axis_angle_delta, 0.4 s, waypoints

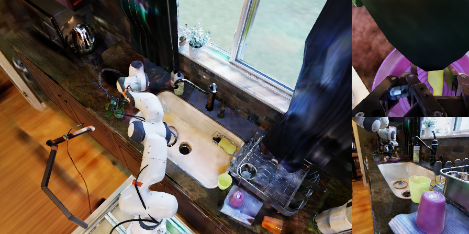R 474 663 24, -11 18 -98, 42 90 11, 42. Camera -128 -277 1429, 40 36 -84, 67 -74 0

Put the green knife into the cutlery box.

position: -0.2 0.9 -0.1; rotation: 0.90 0.38 0.21 2.8; gripper: 4.2
